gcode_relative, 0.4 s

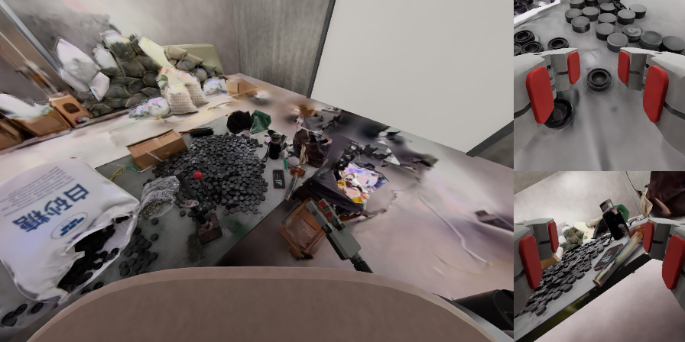R 456 -307 132, 92 39 10, 38 -76 -53, 106. L 50 574 29, 81 16 -57, 17 -99 -4, 52. Base. Camera 76 1 823, 66 1 -75, 0 -100 -1

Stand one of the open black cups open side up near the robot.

T2 G91 G1 X3.2 Y0.0 Z-1.9 A0.0 B-0.3 C0.0 S52.4
